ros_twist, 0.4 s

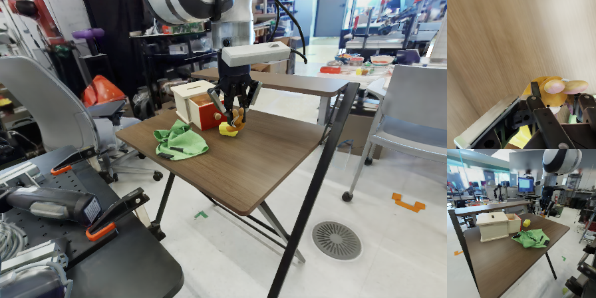R 653 -82 106, -3 -1 -100, -95 30 3, 32. Camera 287 -451 335, 55 65 -52, 72 -68 -9

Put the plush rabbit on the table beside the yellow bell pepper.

twist: {linear: {x: -0.001, y: -0.004, z: -0.065}, angular: {x: 0.00, y: -0.01, z: 0.00}}
gripper: {position: 0.000}
